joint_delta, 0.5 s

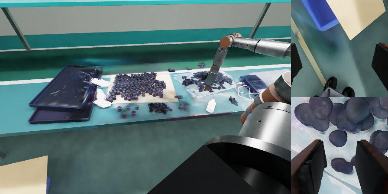R joints 6 -6 -14 -81 92 82 -27, 462 -768 32, 0 0 -100, 40 -92 0, 27. L joints -113 -107 73 -119 24 121 -25, 563 459 -35, 24 2 -97, 64 -76 15, 72. Torso joints 348. Base. Head -35 43. Camera 138 -45 582, 59 -43 -68, -58 -81 0

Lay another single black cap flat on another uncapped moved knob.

R495501492499503488501501 E501500
